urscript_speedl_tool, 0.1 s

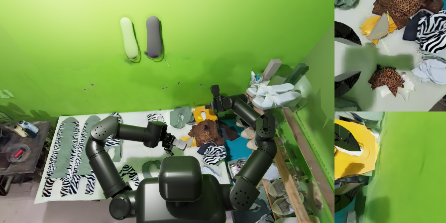R 317 1102 744, -2 86 50, 98 -8 19, 68. L 40 1137 430, 30 95 1, -45 15 -88, 56. Camera 1233, -1 84 54, 100 1 0

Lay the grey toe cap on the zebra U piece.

speedl(in_tool([0.000, 0.000, 0.000, 0.00, 0.00, 0.00]), a=5) # right
rq_move(68) # right
speedl(in_tool([0.075, -0.119, 0.067, 0.26, 0.25, -0.69]), a=5) # left
rq_move(104) # left
